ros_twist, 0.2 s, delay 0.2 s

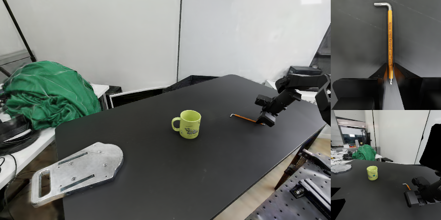R 405 -357 14, 36 14 -92, 36 -93 0, 13. Camera 118 369 493, 70 -46 -55, -54 -84 1

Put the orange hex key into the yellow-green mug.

twist: {linear: {x: 0.000, y: 0.000, z: 0.000}, angular: {x: 0.00, y: 0.00, z: 0.00}}
gripper: {position: 0.000}
